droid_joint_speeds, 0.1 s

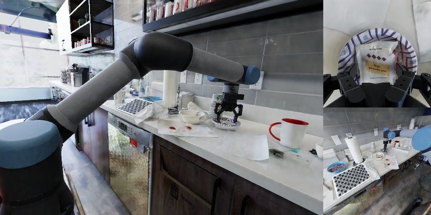R joints -191 -38 47 -99 -90 128, 831 -23 42, 0 0 -100, -65 76 0, 74. Camera 18 -437 287, 62 75 -22, 77 -63 4

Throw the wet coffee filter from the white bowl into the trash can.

[0.08, -0.15, -0.06, 0.23, 0.00, 0.08, 0.29]
